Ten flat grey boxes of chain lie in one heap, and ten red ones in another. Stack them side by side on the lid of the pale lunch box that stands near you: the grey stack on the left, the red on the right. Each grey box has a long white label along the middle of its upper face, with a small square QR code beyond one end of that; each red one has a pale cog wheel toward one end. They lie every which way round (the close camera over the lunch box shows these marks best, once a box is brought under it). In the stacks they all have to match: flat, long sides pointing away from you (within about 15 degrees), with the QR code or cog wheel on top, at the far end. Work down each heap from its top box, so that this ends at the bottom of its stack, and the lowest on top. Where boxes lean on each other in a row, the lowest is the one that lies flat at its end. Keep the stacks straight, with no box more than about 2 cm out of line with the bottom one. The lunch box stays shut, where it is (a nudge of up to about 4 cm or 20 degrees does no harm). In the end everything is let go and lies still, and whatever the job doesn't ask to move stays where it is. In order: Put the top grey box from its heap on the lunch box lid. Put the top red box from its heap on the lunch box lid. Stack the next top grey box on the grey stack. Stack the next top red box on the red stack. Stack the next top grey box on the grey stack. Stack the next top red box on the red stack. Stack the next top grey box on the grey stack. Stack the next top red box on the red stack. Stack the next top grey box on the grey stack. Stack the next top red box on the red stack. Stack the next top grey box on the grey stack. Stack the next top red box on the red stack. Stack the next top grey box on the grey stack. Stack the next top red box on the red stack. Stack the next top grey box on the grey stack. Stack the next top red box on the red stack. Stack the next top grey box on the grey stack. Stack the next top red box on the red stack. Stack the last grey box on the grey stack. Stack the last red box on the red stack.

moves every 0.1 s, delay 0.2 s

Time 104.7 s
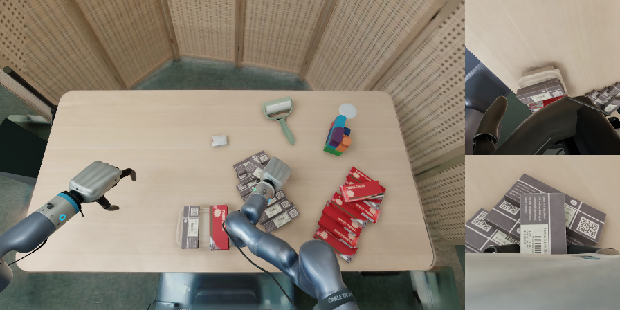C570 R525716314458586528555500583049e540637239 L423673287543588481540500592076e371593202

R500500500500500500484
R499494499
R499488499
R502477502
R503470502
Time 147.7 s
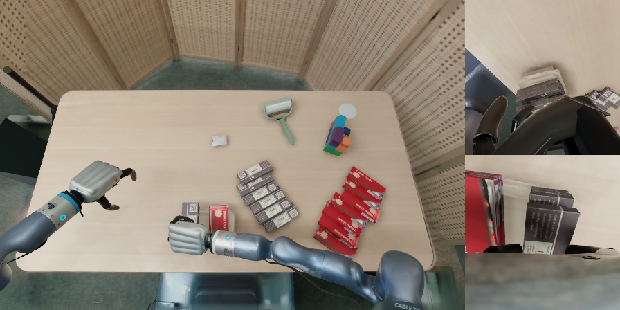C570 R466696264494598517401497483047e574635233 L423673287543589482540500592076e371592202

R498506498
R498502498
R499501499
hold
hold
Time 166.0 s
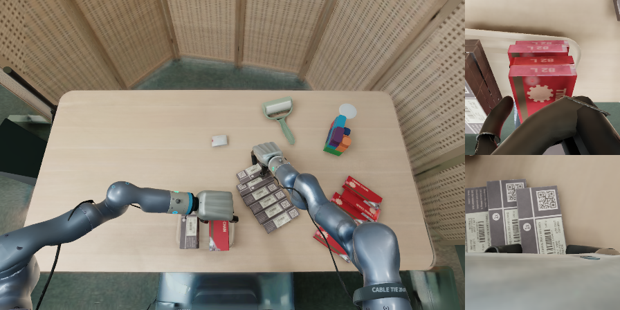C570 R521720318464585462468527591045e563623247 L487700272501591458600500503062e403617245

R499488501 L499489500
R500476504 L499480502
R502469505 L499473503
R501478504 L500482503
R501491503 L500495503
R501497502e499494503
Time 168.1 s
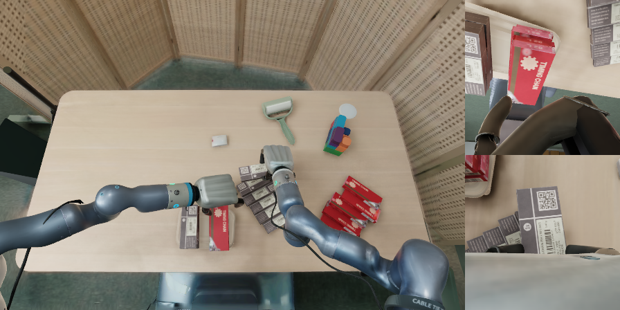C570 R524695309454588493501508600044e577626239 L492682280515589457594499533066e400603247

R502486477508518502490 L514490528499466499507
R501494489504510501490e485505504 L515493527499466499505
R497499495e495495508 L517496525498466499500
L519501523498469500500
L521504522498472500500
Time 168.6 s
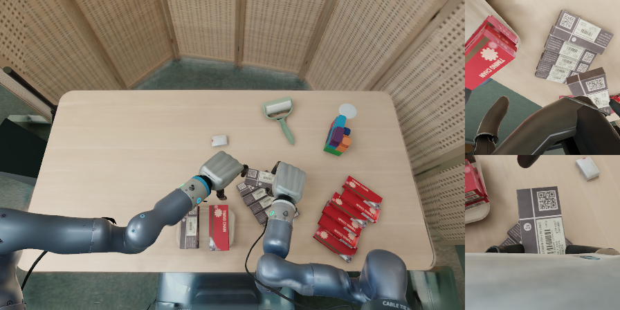C570 R527686298453585524534493594044e569637234 L499677295541587473557498582072e414598254

L522513513498481499500
L522520505499489499500
L522521498499495500500
Re501493506 L523517493
Re500492507 L518512493
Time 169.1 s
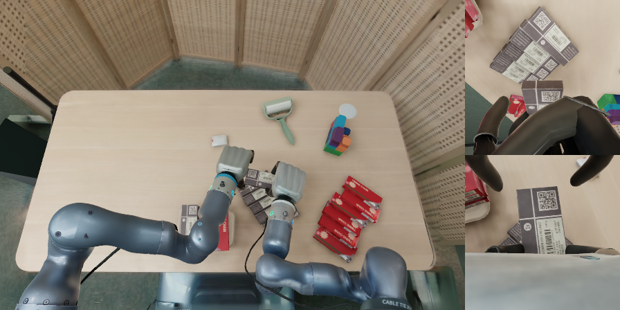C570 R527686298454585524534492594044e568636235 L509682303548587488524500597072e438605257

L513509495
L507504498500501499460
L504502497500501499460
L501501498500500500478
L500501499499500500486
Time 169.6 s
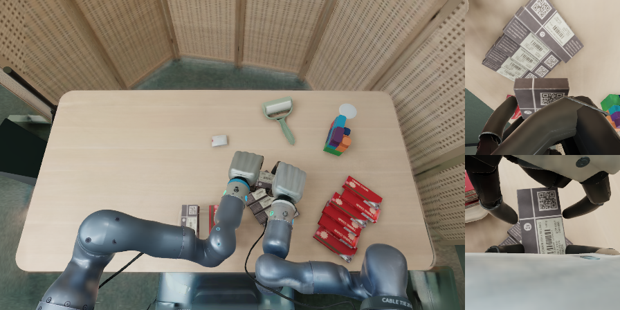C570 R527686298454585524534492594044e568635237 L516687302549587488524500597050e445610256

L500501499499500500486
L500501499500500500486
hold
hold
hold
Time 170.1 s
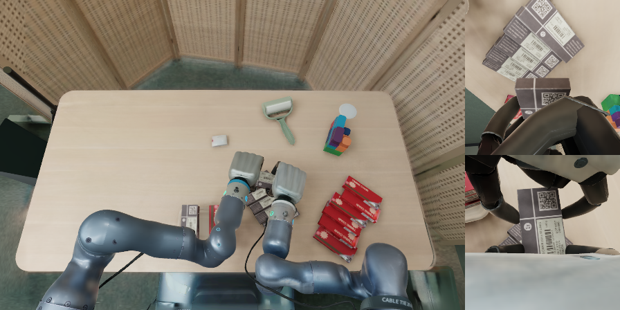C570 R527686298454585524534492594043e568635237 L516687302549587488524500597047e445610256

hold
R500500500500500500532
R500500500500500500532
R500500500500500500517
R500500500499500500506
hold
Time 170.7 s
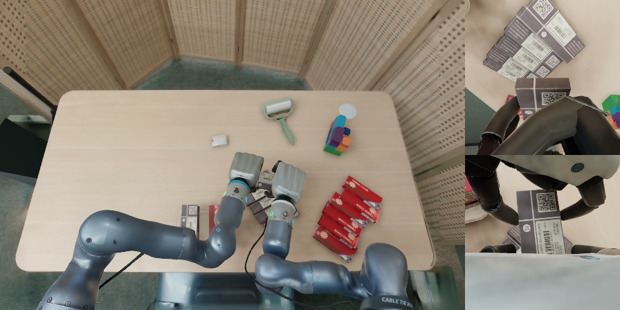C570 R527686298454585524534492594062e568634237 L516687301549587488524500597047e445610256

hold
hold
R508492498
R516484496
R534479496 L489499497498505500490
R546479496501501501500 L478499494497510501490
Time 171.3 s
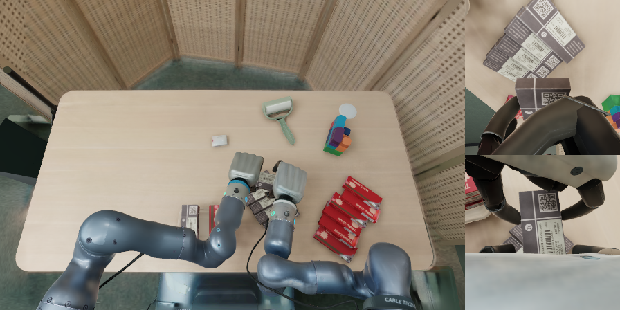C570 R528683297453585523533493594063e572633236 L516687301549587488524500597047e443609256

R561493498501502504505 L465500491496519502490
R569509499500502506505 L462500485495528503490
R574519497498504506509 L458501483495533503490
R573522498497505507508 L460500481495536503490
R572525498496506507510 L460502479496536502490
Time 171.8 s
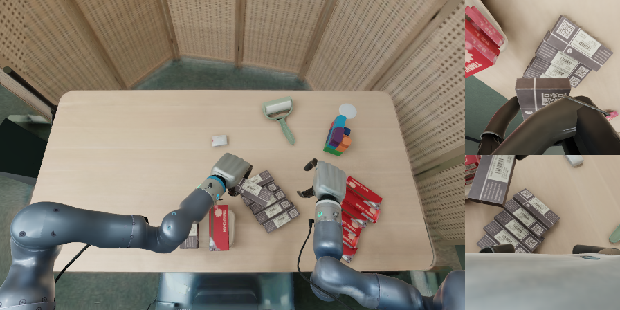C570 R553680297446581524535495594065e594622224 L502687296538587468554507584047e423602256

R571526497495507506508 L460502479498534501490
R568528497492508504508e510479488 L460502478500532498490
R566529499490508502506e505482502 L462501479501531495490
R563530501488507500505 L463504477500527493490
R560531502487507499500 L464505475499525492490
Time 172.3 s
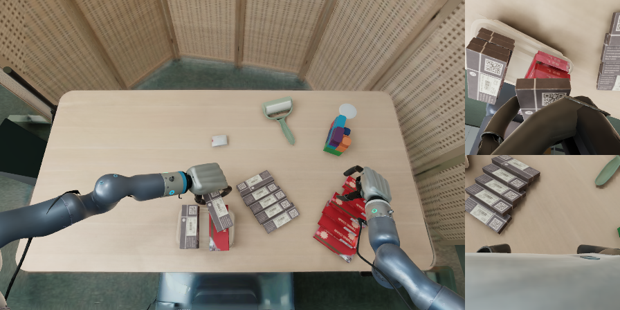C570 R587694297440576523546510588074e606611211 L481688286509587451593510535047e402600249

R551531503487507498500 L469509478499518494490
R543530504488507499500 L476512481498511495490
R524526505491504500500 L488513489498505497490
R511521505495502500500 L498513496
R501513504 L503509499
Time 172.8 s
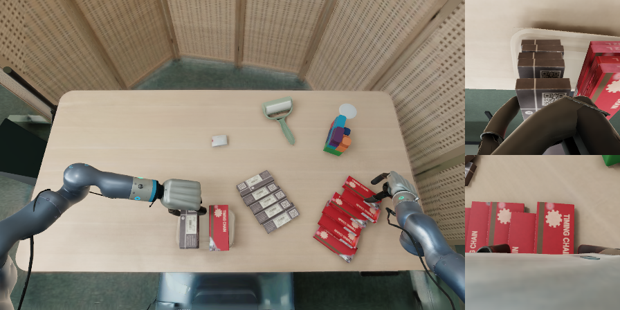C570 R615711297444582511557528577075e602608222 L464694276500587450600501503047e398612244

R498505501 L502506499
L502502499
L502501499
hold
hold
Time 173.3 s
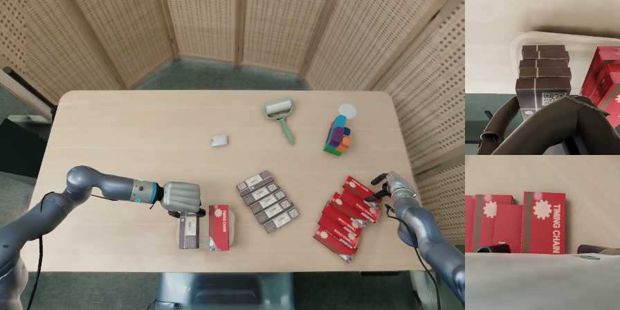C570 R616715298444582509558530576075e599611226 L464697275501586449600500503047e399615243

hold
R499504500 L501500500501500499520
R499509499 L501500500501500500520
R499510498 L500494500500500500510
R499509497 L500488500500500500505
R500507498 L500479501
R500506499 L500472502
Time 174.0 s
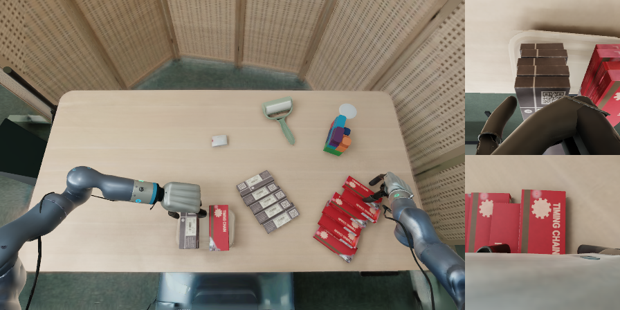C570 R615717298444582509557530576075e598613226 L464696275501586450600500502055e399614243

R500504499500501500496 L499482503
R500502499 L499494502
R501502499500500500490
R501504499500500500491
R501503499500501500460
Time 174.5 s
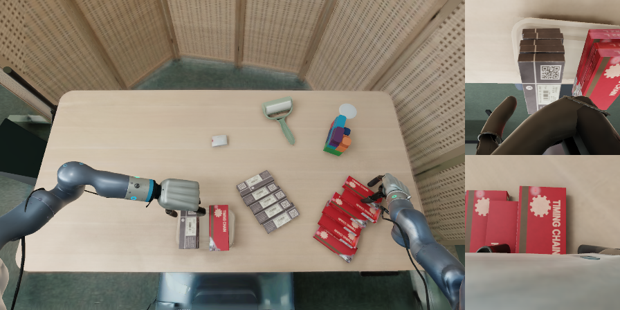C570 R615719297444582510558530576074e597615226 L465689275501587450600500502055e396609243

R500501499499500500462
R501500499499500500480
R501500500500500500482
R501501499500500500482
R501501499500500500482
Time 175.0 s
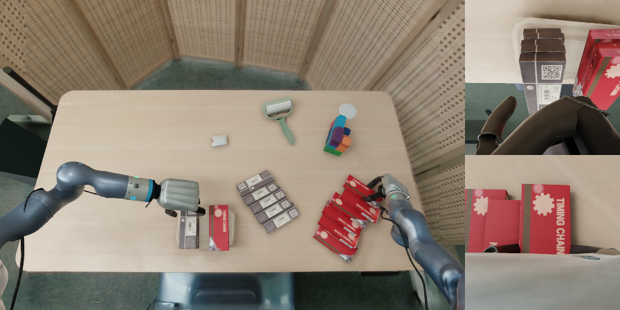C570 R615720297444582509558531576050e597616226 L464689275501587450600500502055e396609243

R502495500
R502489501
R503482502
R503478503
R502485503
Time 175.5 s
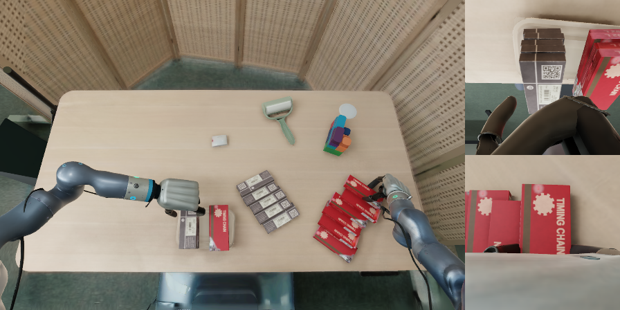C570 R615718297444582509558531576050e598614226 L464689275501587450600500503055e396609243

R502493503
R500498501
hold
R500498501
R501498501
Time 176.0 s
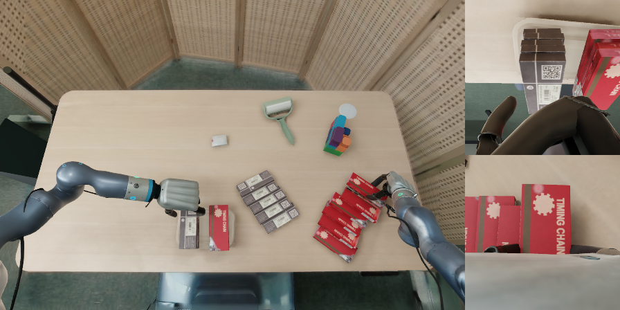C570 R616714297444582509558531576050e599609226 L464689275501587450600500503055e396609243

hold
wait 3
R496491500
R491481500501499500490
R473477500503495499490
R458477497504491498490
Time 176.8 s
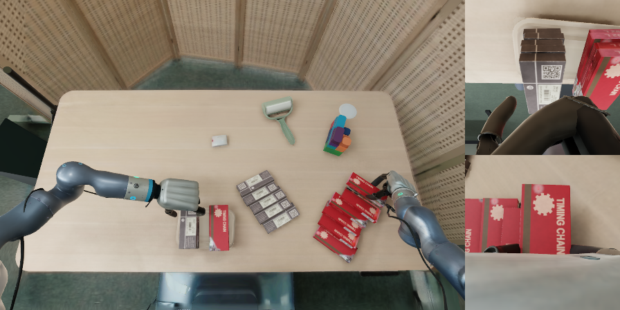C570 R614711297444582509557531576050e600608225 L464689275501587450600500503055e395609243

R443481495505485499490
R441482495507482498490
R438484494508480498490
R437486494508480498490
R435488494508480498490
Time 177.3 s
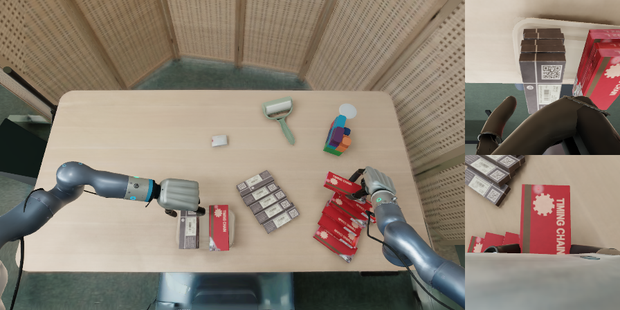C570 R589700296445583504538520590050e604604220 L464689275501587450600500503055e395609243

R433489495508480499490
R433490495508480499490e493512508
R433490494508480499490e491512513
R437490496508480499490
R442491496507482499490
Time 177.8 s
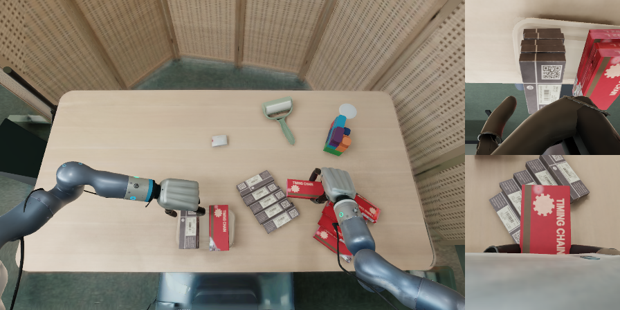C570 R556693293448585498504505600050e603609220 L464689275501587450600500503055e395609243

R458494497505488499490
R468496498503493500490
R485499499501497500490
R492500498
R498500499
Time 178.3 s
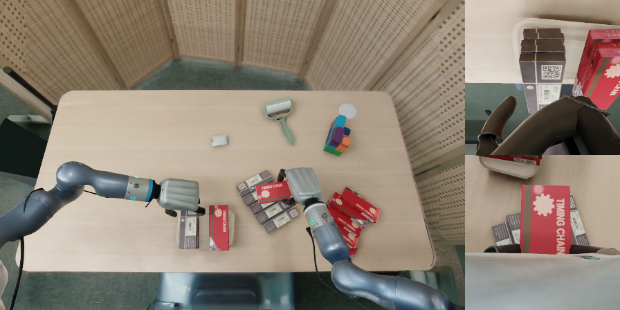C570 R535690292450587495481495598050e599614225 L464689275501587450600500503055e396609243

R498500499
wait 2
R493495502500504500490 L506497506499496501500
R488489504500508500490 L513493513497491502500
R472486508500513500490 L517491518496481504509
R462488512500517500490 L518492519495473505509
R455492510499517501490 L516493522495468505514
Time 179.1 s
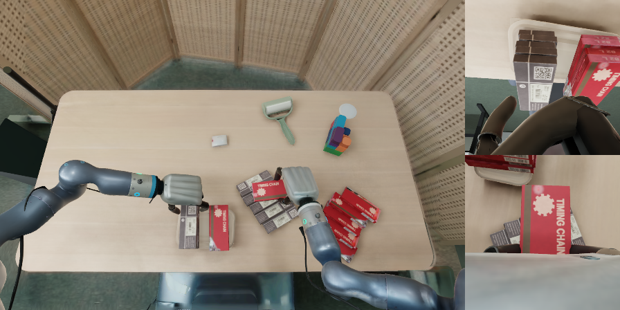C570 R532687293452588499490495599050e593617229 L468686278505584447599503514057e396606244

R460497509499518500490 L515494523494466505512
R470499506499514500490 L517494522497468503515
R477500503499510500490 L517494522500469502512
R490500502500505500490 L517494520502470502510
R495501499 L518494521506472503507
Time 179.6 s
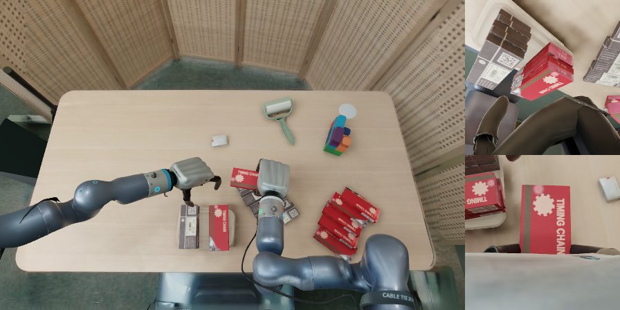C570 R516684298454588512518496598050e566630241 L478682289533579448575512565074e398594246

Re497494505 L519495520508474504505
Re497493506 L520496518509475505500
R502499502 L522498515509481506500
R502499502 L523499513508486506500
L525504509505491503500
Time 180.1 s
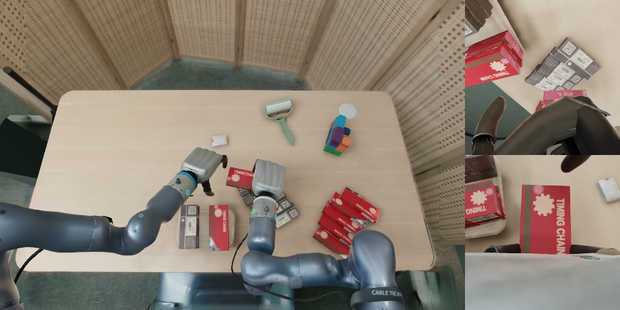C570 R513684298454588513521496598050e561630243 L488679299546586478535505594080e417590255

L526508503503496501500
L523512497
L521512495
Re497494505 L516510495
Re497494505 L513507496
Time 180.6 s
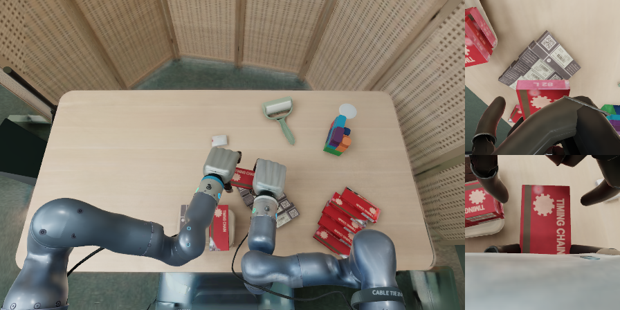C570 R514684298454588513521496598050e562629244 L499683302544589489523500597080e436597258

L507503499500500500460
L503501499500500500460
L501500500500500500470
L501500499500500500478
L501500499500500500478
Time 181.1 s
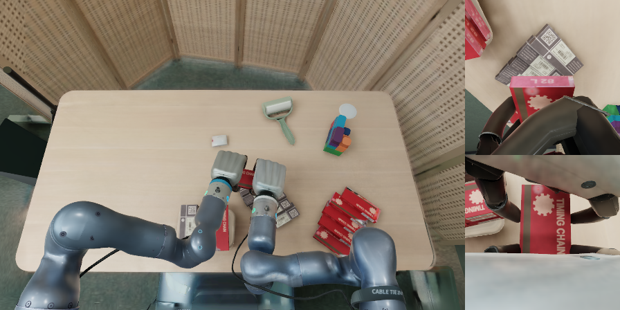C570 R514684298454588513521496598050e561628245 L503685301544589489523500597055e440600258

L501500499500500500478
hold
hold
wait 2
R500500500500501500533
R500500500500500499533
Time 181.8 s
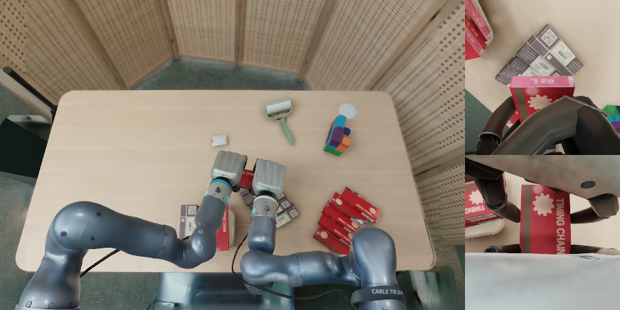C570 R514684298454588513521496598050e561628245 L503685301544589490523500597055e440600258

R500500500500500500518
R498501499499499500505
hold
hold
hold
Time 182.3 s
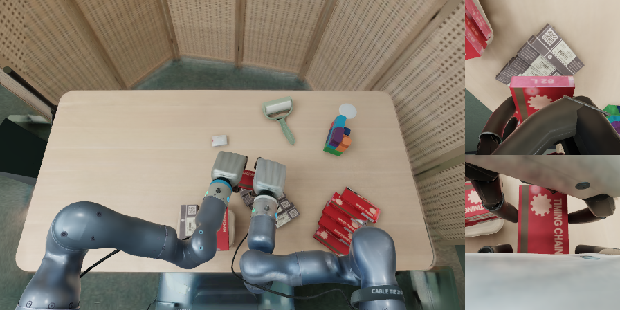C570 R514684298455588513521496598069e562628245 L503685301544589489523500597055e440600258

R506492498
R512484496
R521489503500500500500 L494500496498505502490
R525498508499498500500 L487500491496510504490
R522519516494489499500 L483500488494519509490
R516536522490480499500 L485500485493528512490
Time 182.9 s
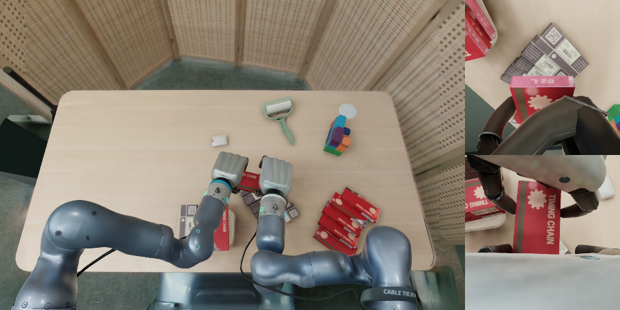C570 R519680298454588512519497598069e567624245 L503685299542589485529503596055e438597258

R516543524487476499500 L487500483493533512490
R516543523486475499500 L488501481493535512490
R511540522486475500500 L488500482496534508490
R506537520487474501500 L490500481498532504490
R501526515491480501500 L487503481500530499490
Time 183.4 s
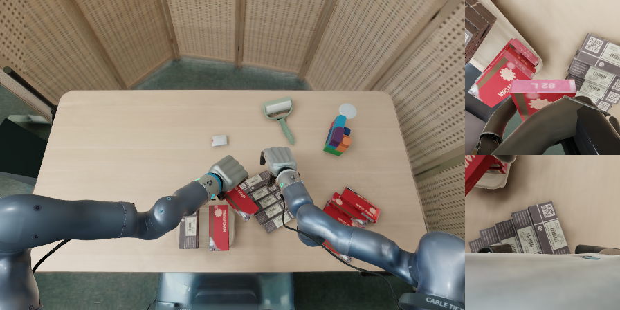C570 R525699308458588475480518596069e581614243 L496685291507592462572522565054e428584257

R497518510494486501500 L487503482501528494490
R494510502496492501500 L487504482499525489490
R495502500499497500500 L489505481496523486490
R498500500 L490507480494518487490
L491508479494513488490
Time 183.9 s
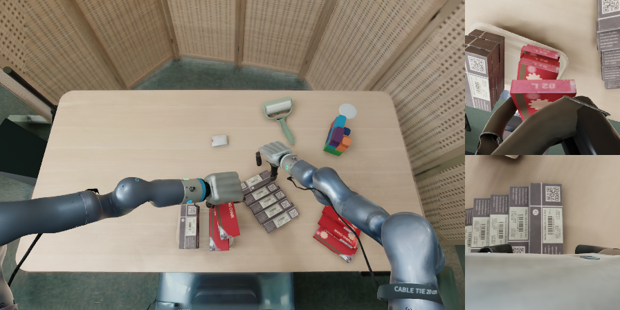C570 R526710313467583454456530585070e571609250 L490686282494593463597514520054e411592254

L495513485496507492490
L497519491497503496490
L500517496
L500514498
L500510499
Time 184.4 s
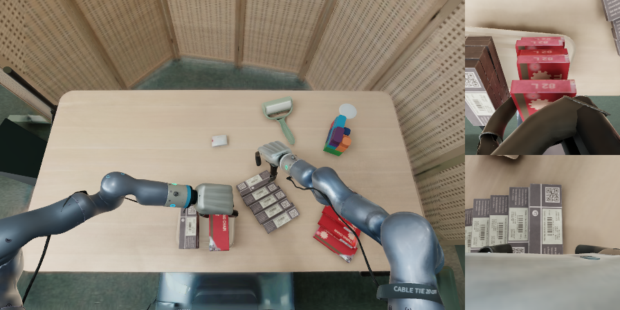C570 R526710313468583454456530585070e571609250 L487693275500591458600500502054e404608249

L499508500
L500505500
L500502499
L499501499
hold
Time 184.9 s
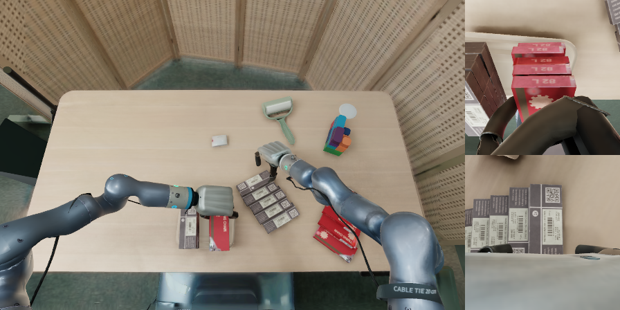C570 R526710313468583454456530585070e570609250 L487696275501591458600500502054e405612248

hold
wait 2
R495508496
R489517492
R490522489
R495522491
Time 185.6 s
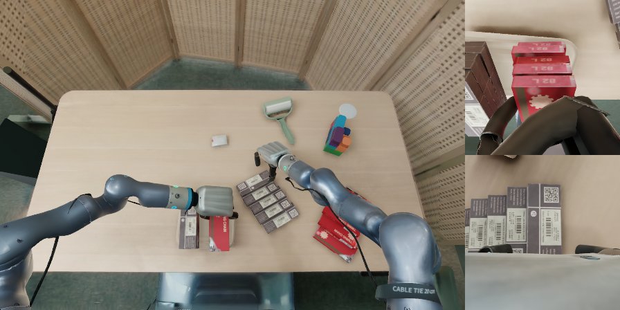C570 R524712313468583454456530585070e570611250 L487697274501591458600500502054e405612248

R500517495500501501487
R501513497500500501487
R501507498499500500462 L500500500500500500520
R500502499499500500467 L500500500500500500520
R499499500500500500486 L500500500500500500513
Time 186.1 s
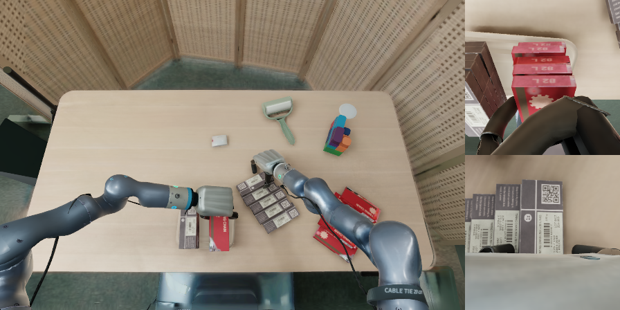C570 R523720310468583454456530585055e569620247 L487697274501591458600500502054e405612248

R500499500500500500486 L500500500500500500505
R500499500500500501486
hold
hold
R501494502 L500494500
